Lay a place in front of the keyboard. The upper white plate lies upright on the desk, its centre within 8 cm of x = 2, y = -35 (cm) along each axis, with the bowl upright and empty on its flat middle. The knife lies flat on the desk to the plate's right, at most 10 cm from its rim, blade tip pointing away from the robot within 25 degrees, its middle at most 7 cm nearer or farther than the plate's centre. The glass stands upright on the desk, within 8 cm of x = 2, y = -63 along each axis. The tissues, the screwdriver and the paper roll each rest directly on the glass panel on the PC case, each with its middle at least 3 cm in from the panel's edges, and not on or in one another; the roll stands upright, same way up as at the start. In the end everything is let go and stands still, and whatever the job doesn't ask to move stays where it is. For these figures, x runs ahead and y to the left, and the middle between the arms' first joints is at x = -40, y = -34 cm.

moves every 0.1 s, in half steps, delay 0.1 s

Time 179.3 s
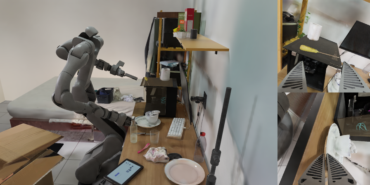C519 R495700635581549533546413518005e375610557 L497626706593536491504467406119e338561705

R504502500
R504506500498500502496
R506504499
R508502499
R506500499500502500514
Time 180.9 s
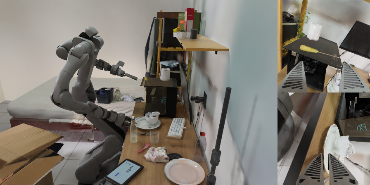C519 R491699634580550533546413519018e373608556 L497626706593536491504467406119e338561705

R470488485505504506500
R481484492513506513500
R494480501522508518500
R501472510528506519500
R501472512528506521500
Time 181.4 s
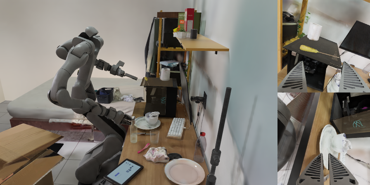C519 R490693633576553537556417502018e372603551 L497626706593536491504467406119e338561705

R501472512528506521500
R501472514528508521500
R504474518528508521500
R506476519528510521500
R512480523526514521515
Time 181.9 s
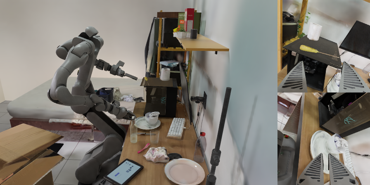C519 R493685636570556545569432477018e374602548 L497626706593536491504467406119e338561705

R517482526525516524515
R527486527520520522508
R537486530518524520500e501550566
R540488534518526522500e504556578
R542488536518528522500
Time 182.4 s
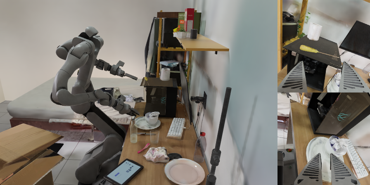C519 R499682644566561544575453453031e376610558 L497626706593536491504467406119e338561705

R542488536518528520500
R538488540518526520500
R523492526511514513500
R520494522509512511500
R518498522510514515500
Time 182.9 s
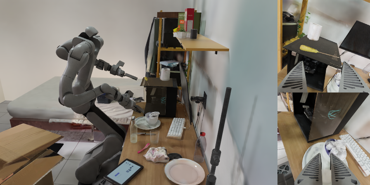C519 R507680651565565539570469435031e380620575 L497626706593536491504467406119e338561705

R519496526512514515500
R512498519509510509500
R508500515507508507500
R507502511505508508500
R509500509505508508500
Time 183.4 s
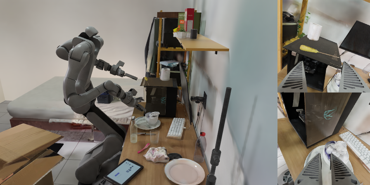C519 R511679655563568538565480427031e385623585 L497626706593536491504467406119e338561705

R505502512505506508500
R505502512505506506500
R505502510505506506500
R503502510505504508500
R503502506503504506500
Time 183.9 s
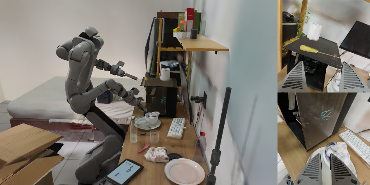C519 R513678658562569537563485423031e387624591 L497626706593536491504467406119e338561705

Re500500516
R500504498
R494506499
R494508497
R494508499
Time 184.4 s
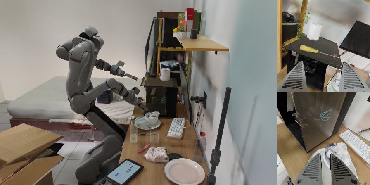C519 R514678658562570537562486423031e388625593 L497626706593536491504467406119e338561705

R496506498
R498504500
R498502500
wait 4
R509514505
R517528510
